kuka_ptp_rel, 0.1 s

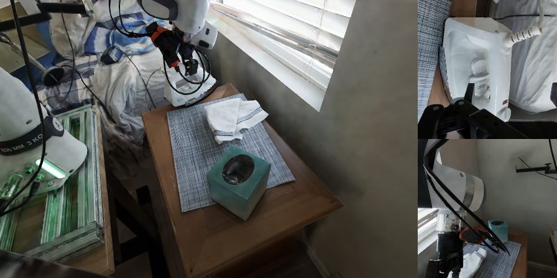R joints 9 19 9 -137 59 144 -44, 429 232 172, -12 55 -83, -12 82 56, 87. Camera 276 -500 552, 18 66 -73, 91 -40 -13

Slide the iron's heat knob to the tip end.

PTP_REL {A1 -0.18, A2 0.46, A3 0.17, A4 0.13, A5 0.59, A6 0.10, A7 -0.92}
